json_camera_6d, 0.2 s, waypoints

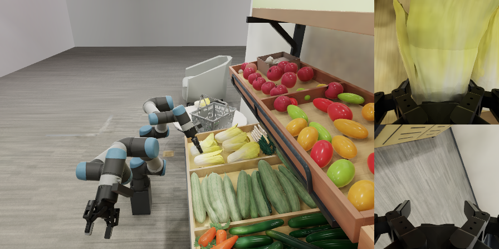R -291 363 800, -6 86 -51, -40 -49 -78, 85. L 82 160 1504, 47 87 13, 6 12 -99, 76. Camera 1091, 0 -90 -44
{"right": {"position": [-0.291, 0.363, 0.800], "rotation": [0.914, -0.153, -0.377, -0.401, -0.486, -0.776], "gripper": 0.085}, "left": {"position": [0.082, 0.160, 1.504], "rotation": [0.880, -0.474, -0.002, 0.060, 0.116, -0.991], "gripper": 0.076}}

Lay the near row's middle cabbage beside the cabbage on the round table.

{"right": {"position": [-0.291, 0.363, 0.800], "rotation": [0.914, -0.153, -0.375, -0.400, -0.489, -0.775], "gripper": 0.085}, "left": {"position": [0.057, 0.075, 1.508], "rotation": [0.881, -0.472, 0.000, 0.061, 0.115, -0.991], "gripper": 0.036}}
